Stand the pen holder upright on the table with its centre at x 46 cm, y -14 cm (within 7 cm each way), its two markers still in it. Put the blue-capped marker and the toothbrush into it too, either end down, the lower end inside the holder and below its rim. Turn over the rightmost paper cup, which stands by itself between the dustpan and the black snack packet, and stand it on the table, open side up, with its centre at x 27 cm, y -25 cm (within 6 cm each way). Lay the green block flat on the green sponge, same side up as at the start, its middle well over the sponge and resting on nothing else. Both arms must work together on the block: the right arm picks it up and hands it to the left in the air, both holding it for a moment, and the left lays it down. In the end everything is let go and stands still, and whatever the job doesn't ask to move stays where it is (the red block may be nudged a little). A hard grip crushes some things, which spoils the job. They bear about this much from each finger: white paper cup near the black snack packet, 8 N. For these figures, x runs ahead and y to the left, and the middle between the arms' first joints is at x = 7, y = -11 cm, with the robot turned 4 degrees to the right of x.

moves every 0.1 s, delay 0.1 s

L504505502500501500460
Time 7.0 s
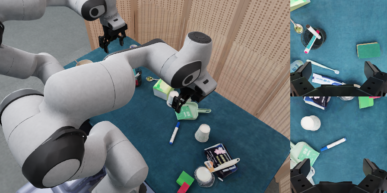C550 R542672378503600502423504436085e447591302 L462673473503600500422502437085e369590399

L509510505500502500460
L518521509500504500460
L526531513500506501460
L528535514499507502469
L531540515499508502479
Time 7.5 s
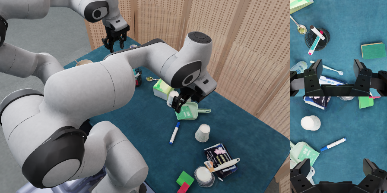C550 R542672378503600502423504436085e447591302 L467678476504600501421504439041e373588403

L533540516499508502489
L535540518499509502500
L530532515499508502500
L530532516499508502500
L532533517499508502500
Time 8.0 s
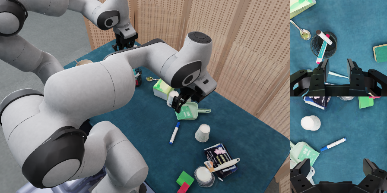C550 R542672378503600502423504436085e447591302 L476690480503600500416503446030e386583414

L534536518499508502500
L530532515499507502500
L530535516499507502500
L531537516500508501500
L532539517500509501500
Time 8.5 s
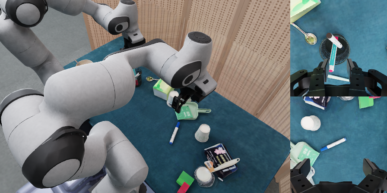C550 R542672378503600502423504436085e447591302 L486701485502600500412502452030e400582424

L527534514500507501500
L522533512500507501500
L518530510500506501500
L515528508500506501500
L513525507500505501500
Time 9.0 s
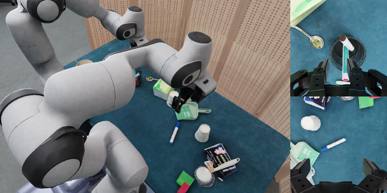C550 R542672378503600502423504436085e447591302 L492711489501600499409501458030e411584431

L512522506500505501500
L510518505500504501500
L508516505500504500500
L507515504500503500500
L506516503500503500500
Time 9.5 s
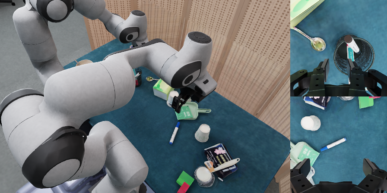C550 R542672378503600502423504436085e447591302 L494716490501600499408500460030e416585435

L505516502
L505514502
L504511502
L504508502
L504507502
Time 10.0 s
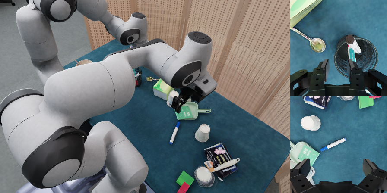C550 R542672378503600502423504436085e447591302 L494719490500600499408500461030e418586436

L504506502
L504506502
L503506501
L503504501
L502502500
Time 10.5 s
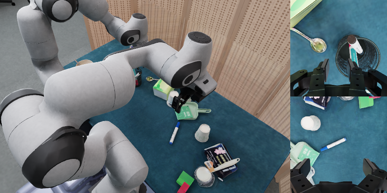C550 R542672378503600502423504436085e447591302 L495720490501600499407500462030e419586437

hold
hold
hold
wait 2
R502502500500498500493 L499507500
R504505501500496500493 L499515500
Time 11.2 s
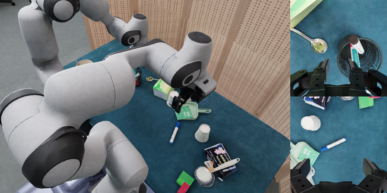C550 R542672378503600502423504436082e448590302 L496721491501600499407500462030e421587438

R509512502500489500500 L499528501
R514518503500484500500 L499540501
R519526504499478500500 L498537500
R521532504498475500500 L497530499
R522536504498473500500 L497517499
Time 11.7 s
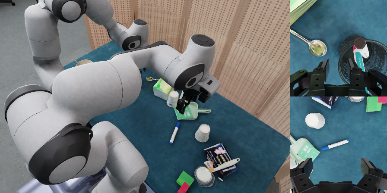C550 R547676379503600503436505423078e453588304 L496731491500600499407500462030e425590441

R523537504498472500500 L498507500
R523536504498471500500
R523535504498471500500
R523534504498471500500
R524533505498471500500
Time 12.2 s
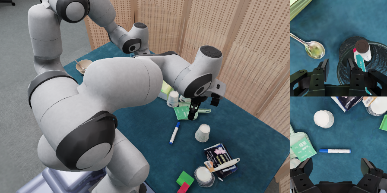C550 R554688381502600504466504406078e465584310 L496733491500600499407500462030e427591442

R525533505498471500500 L499499500500500500470
R526532506497471500500 L499499500500500500470
R527532506497471499500 L498499500500500500473
R528532507497471499500 L499499500500500500484
R528532507497471499500 L498499500500500500494
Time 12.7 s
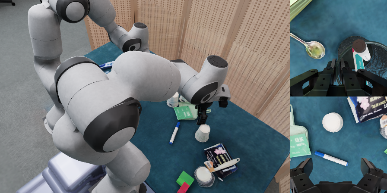C550 R562699383501600504500504400078e476582318 L496733491500600499407500463005e427591442

R528533506497471500500 L498499500500500500495
R528533506498471500500 L498499500500500500495
R528533507498471500500 L498499500500500500495
R526534508499472501500
R524534509499472501500
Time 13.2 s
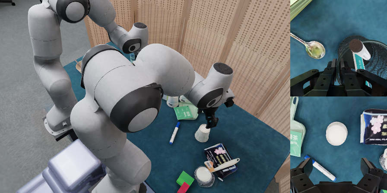C550 R571710384501600502536501407078e487583328 L496733491500600499407500463005e427591442

R520534508499473501500
R516533507499476501500
R512528506499481501500
R508524504500485501500
R506520504500488500500
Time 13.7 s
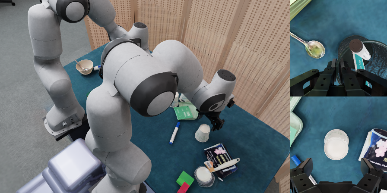C550 R576720385500600500560500420078e496585337 L496733491500600499407500463005e427591442

R504517503500490500500
R502515503500492500500
R502513504501493501500
R501513504501495501500
R501513504501495501500
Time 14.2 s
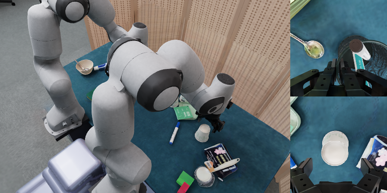C550 R577725385500600500567500426078e499587341 L495733491500600499407500463005e427591442

R501512504501496500500
R501510503
R501507503
R500505503
R500504503
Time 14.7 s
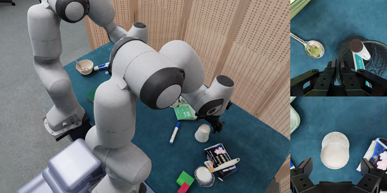C550 R577727385500600500569500428078e500587343 L495733491500600499407500463005e427591442

R500504503
R500503502
R501503501
hold
hold
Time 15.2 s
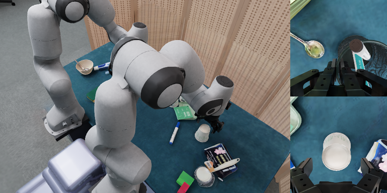C550 R577728386500600501570501428078e500588343 L495733491500600499407500463005e427591442

hold
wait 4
R500502500
R500505501
R500506501
R501508502
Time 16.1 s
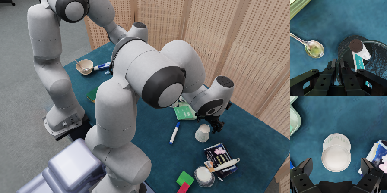C550 R577728386500600501570501428078e501588344 L495733491500600499407500463005e427591442

R502509502
R502507502
R503508502
R502509502
R502508501
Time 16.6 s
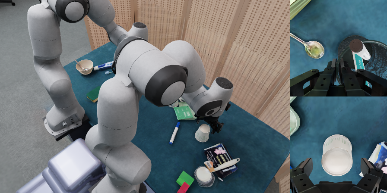C550 R577731387500600501570501428078e503589346 L495733491500600499407500463005e427591442

R502509501
R502509500
R501508500
R501508500
R501509501
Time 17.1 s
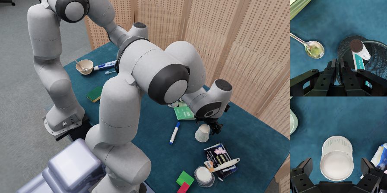C550 R577734387500600501570501428078e504590348 L495733491500600499407500463005e427591442

R501507501
R501505501500500500481
R501502500500500500481
R502501500500500500484
R502500500500500500493
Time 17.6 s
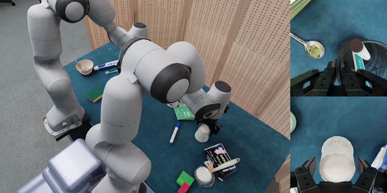C550 R577736387500600501570501428058e505591349 L495733491500600499407500463005e427591442

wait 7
R499501500
R499503500
R499504500
R500505500
R501505500
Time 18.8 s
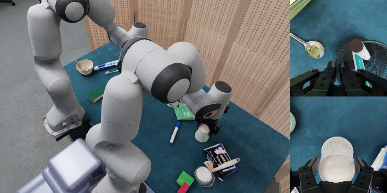C550 R577737387499600501570501428058e506591350 L495733491500600499407500463005e427591442

R501505500
R501505500
R501506500
R501506501
R501506501
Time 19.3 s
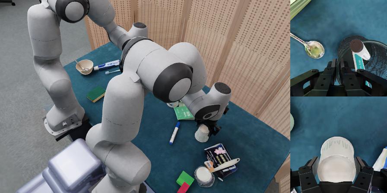C550 R577739387499600501570501428058e507592351 L495733491500600499407500463005e427591442

R502505501
R502505500
R502506500
R501507500
R501508500
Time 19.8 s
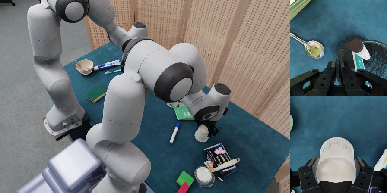C550 R577740387499600501570502428058e508593351 L495733491500600499407500463005e427591442

R501509500
R500500500
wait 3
R500494500 L500495500
R500487500 L500488500
R500475500 L500472499
R499463499 L499456498
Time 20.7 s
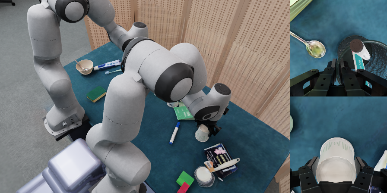C550 R578739388500600502570501429058e507592350 L496731491501600500407501463005e425590441

R496460497 L501448490
R494462497 L503446482
R492471496 L502459480
R491481495 L505473470
R491489495 L508485463
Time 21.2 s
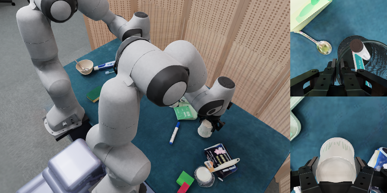C550 R580729389501600503570502429058e503589346 L500715488502600500407502462005e418586435

R491494494498501502500 L509492460
R491495494498501502500 L510497456
R491495494 L510498455
R492495494 L510499454
R493494496 L504499466
